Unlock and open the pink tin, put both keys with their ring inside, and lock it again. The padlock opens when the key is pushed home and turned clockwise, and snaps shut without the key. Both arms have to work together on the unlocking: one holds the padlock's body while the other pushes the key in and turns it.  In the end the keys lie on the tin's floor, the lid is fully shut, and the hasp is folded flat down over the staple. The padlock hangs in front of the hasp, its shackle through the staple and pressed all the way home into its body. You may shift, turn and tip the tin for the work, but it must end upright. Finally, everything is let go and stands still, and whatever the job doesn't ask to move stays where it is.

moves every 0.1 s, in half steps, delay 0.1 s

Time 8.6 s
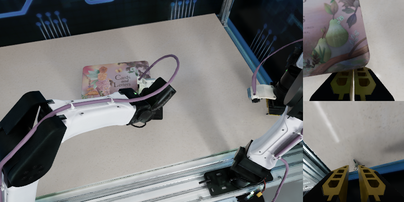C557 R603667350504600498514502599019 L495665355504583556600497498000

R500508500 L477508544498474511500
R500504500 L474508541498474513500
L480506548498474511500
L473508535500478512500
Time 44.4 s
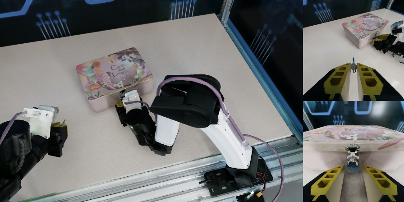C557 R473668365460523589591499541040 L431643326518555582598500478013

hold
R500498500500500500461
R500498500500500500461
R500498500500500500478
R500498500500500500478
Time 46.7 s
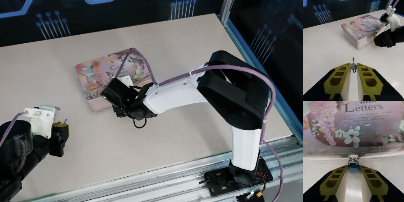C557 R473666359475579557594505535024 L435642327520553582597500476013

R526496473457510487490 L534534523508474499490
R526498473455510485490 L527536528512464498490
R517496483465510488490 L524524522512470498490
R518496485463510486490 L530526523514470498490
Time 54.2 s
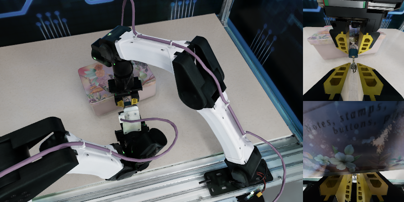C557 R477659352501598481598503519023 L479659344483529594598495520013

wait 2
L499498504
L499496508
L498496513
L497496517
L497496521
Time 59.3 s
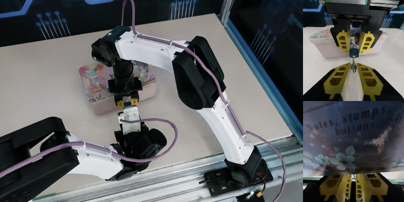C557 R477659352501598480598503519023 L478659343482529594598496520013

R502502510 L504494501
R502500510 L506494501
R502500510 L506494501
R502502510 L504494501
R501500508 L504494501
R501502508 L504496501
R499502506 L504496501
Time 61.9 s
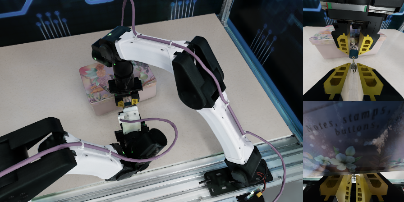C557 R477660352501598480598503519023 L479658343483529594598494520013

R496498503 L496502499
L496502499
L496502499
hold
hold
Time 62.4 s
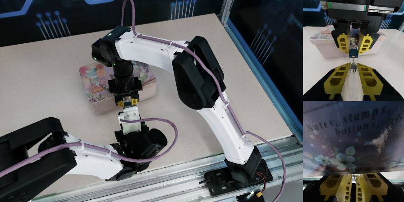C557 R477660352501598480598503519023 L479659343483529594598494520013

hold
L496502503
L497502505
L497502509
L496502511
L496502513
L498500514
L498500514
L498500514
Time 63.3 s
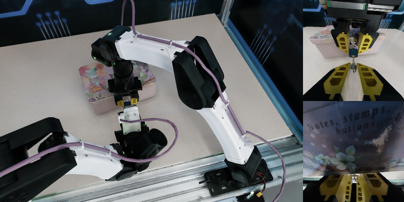C557 R477659353501598481598503519023 L479659343482529594598495520013

L500502512
L500500512
L502500512
L502502510
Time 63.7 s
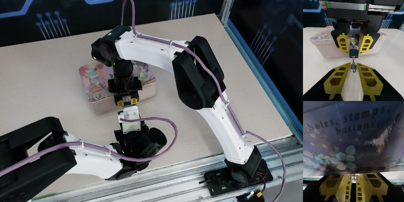C557 R476659353500598481598503519023 L478658344482529594598496520013

L503504508
R502502498 L505504505
R504502497 L503504504
R502502498 L502504502
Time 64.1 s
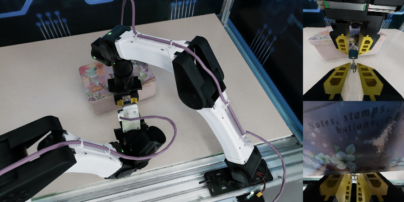C557 R476659353500598481598503519023 L478658345483529594598495519013

R501502496 L500504502
R501502496
R501502496
R501502496
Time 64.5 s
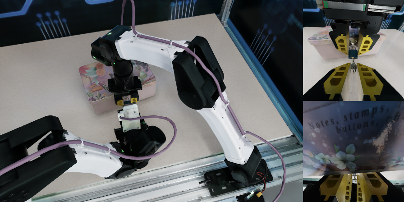C557 R476659353501598482598503519023 L479658345483529594598494519013

R501502496
R501502496
R501502496
R501502496
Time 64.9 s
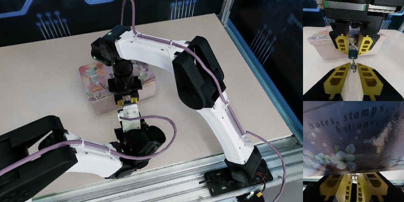C557 R477660353501598482598503519023 L479659345483529594598494519013

R501502496
R501502496
R501502496
R502502498
R501502496
R501500496
R501500496
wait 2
L496500503
L495500507
L494500511
L494498515
R501500496 L495498519
R504500499 L499498516
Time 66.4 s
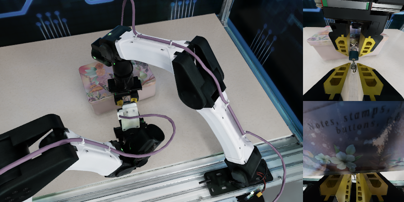C557 R476660353500598481598504519023 L478659346482529594598495520013

R506500499 L500498512
R506500499 L501498508
R506500499 L503498504
R506500499 L503498504
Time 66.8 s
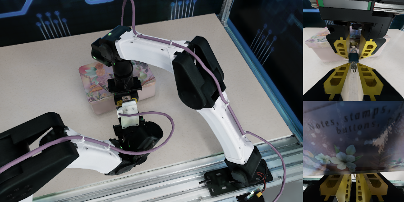C557 R476660353500598481598504519023 L477659348482529594598496520013

R506500499 L503498504
R506500499 L503498504
R506500499 L503498504
R504498499
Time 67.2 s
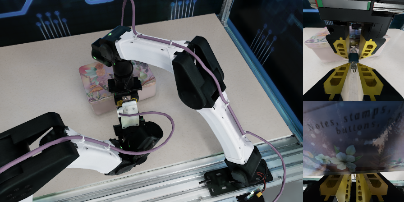C557 R476660353500598481598504519023 L477659348482529594598496520013

hold
hold
hold
hold
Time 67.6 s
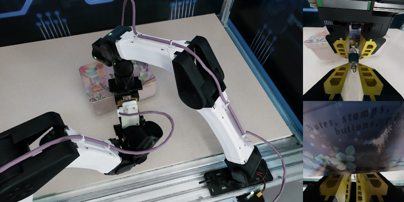C557 R477660353500598481598503519023 L478659348483530594598495519013

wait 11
L498498498496498515490
L498498498493498530490
L498498498489496544490
L498498498487494555490
L495498497486494559490
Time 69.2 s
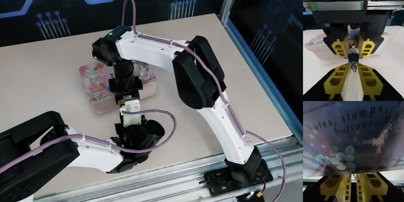C557 R477660354501598482598502519023 L478659349480530593598507519013

R497498494 L493500493486494563490
R495498493 L490500491487494565490
R495498493 L490500491485494565490
R495498493 L490500491485494567490
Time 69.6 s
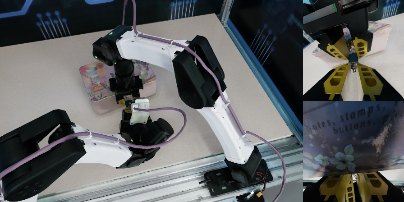C557 R478660354501598483598502519023 L479659349471529591593531520013

R495498493 L490500491483494568490
R495498493 L488500490483494568490
R494498491 L488500490481494568490
R494498491 L488500488485496553490
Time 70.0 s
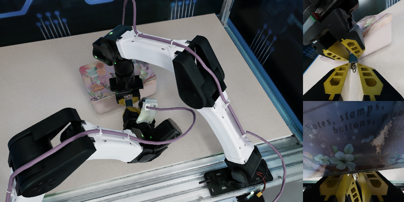C557 R478660355502599483598501519023 L479659350461525589582554521013

R494500491 L488500488489498540490
R494498489 L486500488491500528490
R494498489 L486500488492500526490
R494500489 L488500488494500523490
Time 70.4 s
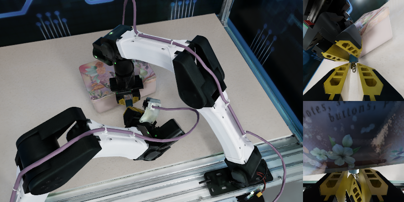C557 R478660355502599483598501519023 L479659350459524588578560519013

R494500491 L488500488493500521490
R494500491 L488500490495498519490
R497500492 L490500491495498517490
R499500496 L491502493496500513490
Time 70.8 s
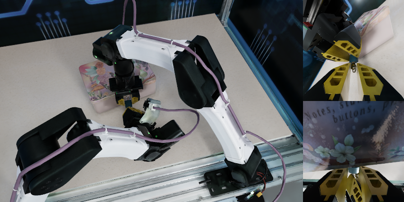C557 R477660354500598482598503518023 L478659349458523588573566518013

L493502495497500507490
L493502495
L493502497
L495502497
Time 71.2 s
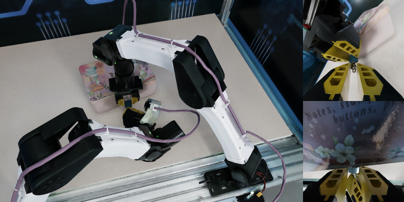C557 R477660354500598481598503518023 L478659349457523587572567518013

L496502499
L496502499
L496502499
L496502499
L496502499
L496502499
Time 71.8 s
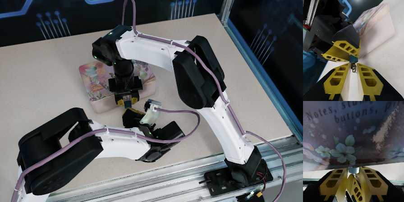C557 R477660353500598481598503519023 L478659348457522588571568518013

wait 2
R503500504
R503500504 L498502500504500485490
R503500504 L498502500507502470490
R505500503 L500502500509504456490
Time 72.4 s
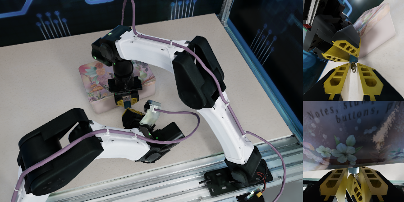C557 R476660353500598481598504519023 L477659348457521588572567519013

R507500505 L504500501509506446490
R512500508 L509500507508506440490
R516502511503504495490 L512500508510506437490
R516502513503504495490 L514502508509508436490
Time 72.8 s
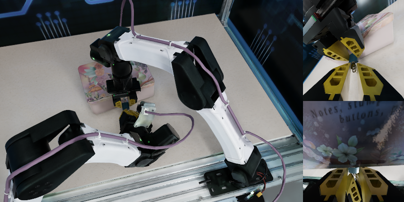C557 R475659352499598480598506520023 L476659347463524590585549522013

R514502512503504495490 L514500508509508434490
R514502510503502495490 L514500508509508434490
R512502508 L514500508509508436490
R511502506 L514500508511510435490
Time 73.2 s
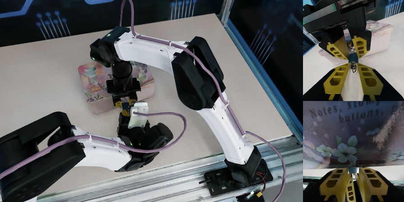C557 R475660352499598480598505520023 L476659347471527592594526522013

R509500507 L514500508511510435490
R508498509 L516498497508508450490
R508498509 L518498487505506467490
R506498509 L518498477501504480490
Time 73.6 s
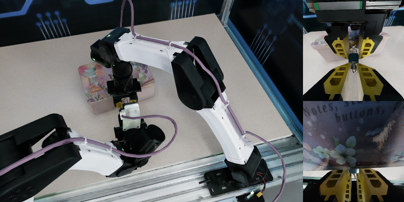C557 R476660351500598479598505520023 L477659346479527594598501521013

R504498510 L517500471500504486490
R500498512 L515500469498504490490
R495498517507502503490 L508500474497504494490
R491500520509502505490 L504502473
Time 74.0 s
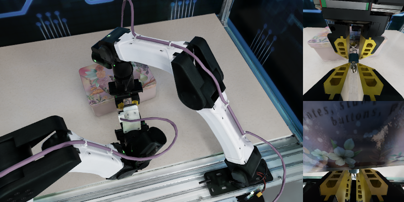C557 R478660350503597477598502520023 L479659345482527594598494521013

R488500522509500507490 L503504469
R486500525511500506490 L503504467
R484502527512500508490 L502506463497502505490
R483502529514500508490 L500506465497502507490
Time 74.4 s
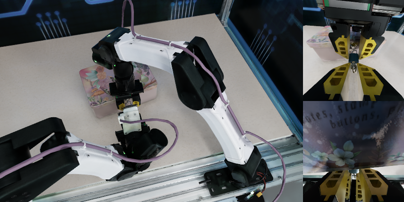C557 R479659348504597475598501519023 L480658343483528594597491520013

R481502532516500509490 L499508470495502507490
R480502536516500509490 L498508474495502509490
R478502538516500511490 L498508476495502509490
R478502540518500511490 L496508478495502509490
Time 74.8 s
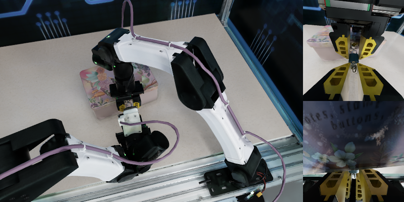C557 R479659347505596473598500519023 L480658342483528594597490521013

R478502540518500511490 L496506478495502509490
R478502540518500511490 L496508478495502509490
R478502540518500511490 L496508478495502509490
R478502540518500511490 L496508478495502509490
R478502540520500511490 L498508478496502511490
R476502541522500512490 L498508478496502511490
R476502541524500512490 L500508478494502511490
R473502543527500514490 L499506480494502513490
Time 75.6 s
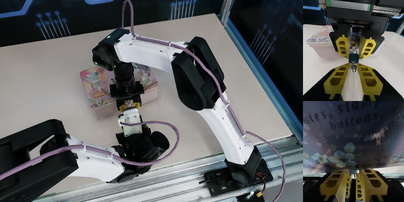C557 R479659347505596473598500519023 L480658342483528595597489520013

R471502543529500513490 L499506482494502513490
R471502545531500513490 L499506484496502513490
R469500546533500513490 L499506484496502513490
R469500546533500513490 L502506486496502513490
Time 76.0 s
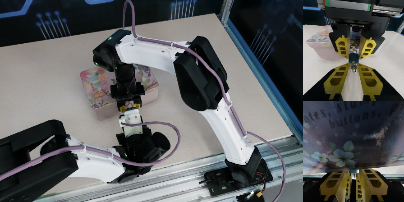C557 R479659346504597475598501519023 L480658341483528594597491520013

R467500546533500513490 L502506486496502513490
R467502546533498513490 L502506486494502513490
R467502544530498511490 L502506486494502513490
R467502544528498511490 L502506486496502511490
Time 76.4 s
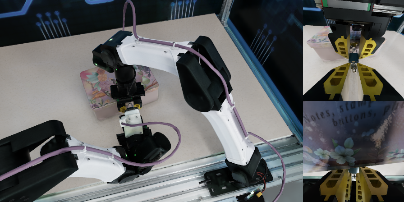C557 R479659346503598479598501519023 L481658341483528594598492520013

R467502544526500512490 L500506490497502507490
R467500544524498512490 L501504494
R469500542522498512490 L500504498
R466500528515498516490 L504502499
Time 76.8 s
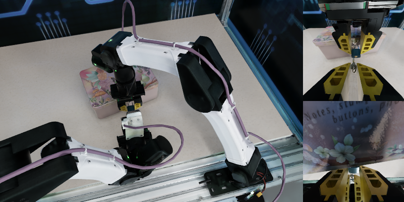C557 R480660349506599486598497519023 L480659339480528594598500520013

R458498515507500519490 L513498504501502492490
R459498509503500520490 L513498504501502492490
R466498504501500516490 L513498504501502492490
R471498499498500513490 L513498504501502492490
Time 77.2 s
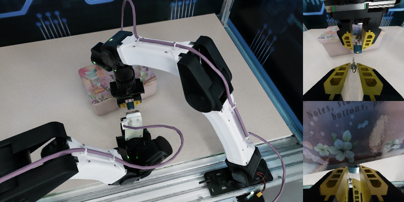C557 R479660353504600492598498519023 L479659339480528594598501521013

R479498493498498511490 L513498504499502492490
R485498492497498507490 L513498504499502494490
R490498491497500505490 L513498504499502494490
R495498493 L511498502
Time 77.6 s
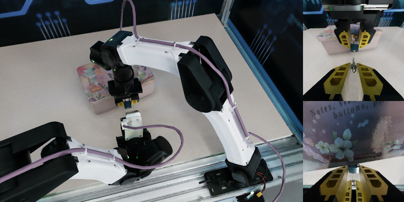C557 R476660353500600493598502519023 L479659339480529594598499521013

R499498494 L509500503
R501498496 L504500501
hold
hold
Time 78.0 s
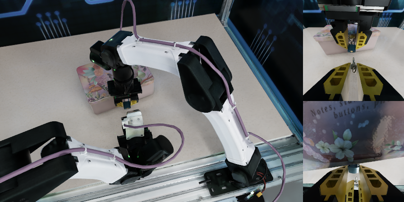C557 R476660353498600492598503519023 L481659339481529594598497520013

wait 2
L474492488490508502490
L448484478478516502490
L440478472476520504490
L427476474472522505490
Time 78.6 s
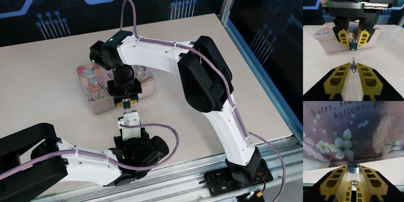C557 R476660353498600492598503519023 L476657337487536593599496516013

L422492471465526510490
L426510470466524516490
L424522468464528516490
L422534469462532517490
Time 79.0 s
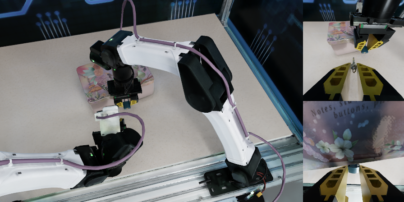C557 R476660353498600492598503519023 L467652335495545589599494509013

L422538469465530518490
R501500496499508508490 L426536468464532516490
R499500494501516516490 L429538465462536515490
R495502493501520520490 L433540465464534512490
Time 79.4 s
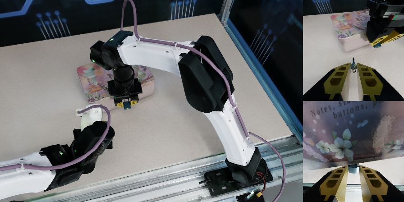C557 R477659352498600492598504517023 L455654333502558582600498500013

R484502499505524528490 L431542461462536513490
R475504506506528534490 L434546458459540511490
R475508510505526532490 L440546457461538511490
R474504515508528535490 L456554459469534509490
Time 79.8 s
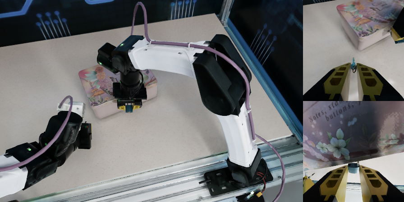C557 R478659348488599493599512507023 L441656332507569572600499492013

R470504515511532539490 L471564462477532506490
R470502515514536544490 L473570470485526505490
R465498518514538548490 L475568482490520504490
R461496521517538550490 L493542493498518500490
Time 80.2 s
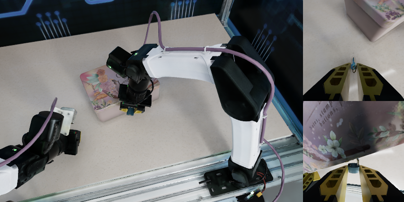C557 R479659346472596500596528491023 L432666328509579561599501484013

R457496521519538550490 L506518501504516497490
R457498521518538548490 L513502504508514497490
R459498521520540547490 L510504500506510497490
R459496521524540545490 L506506499504508497507
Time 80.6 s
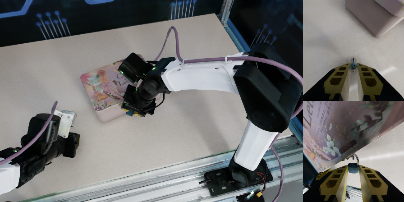C557 R478659346455589513585547475023 L432667328511579561598501481013

R461494519526540544490 L506508497504508499500
R463490522530540544490 L504506497502506500514
R466488526532542543490 L504502499502504500505
R468484528532542543490 L502502500500502500509
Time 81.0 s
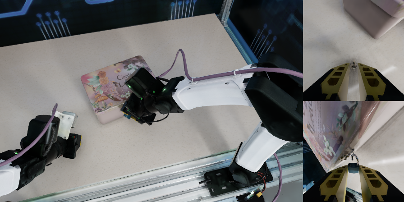C557 R477661345446580527573560467023 L433668328513578561598500478020

R470482527534542543490
R472478527534544543490 L500472498500500500505
R474474527536544543490 L498444498
R476474526538546542490 L503416504496500501500
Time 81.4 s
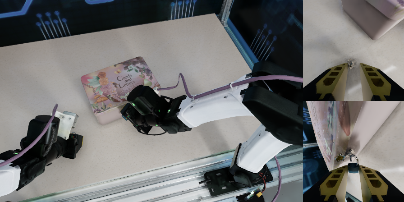C557 R476661344442568545558573464023 L433668328514578561597500477026

R479474530540548542490 L506396513
R483478533532540535490 L505426505492500501500
R489478532530538533490 L508444501483502505496
R495480529530538531490 L515448504473502507500
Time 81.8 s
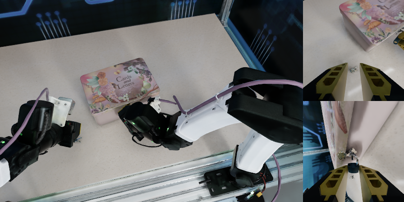C557 R473660344443553563541585466023 L434653332515576563597500477025

R496484525529536528490 L520442513475502506500
R500486522524528522490 L529446526473504507500
R503486520517522517490 L539462524469504507500
R505490519513516514490 L533478515471504507500
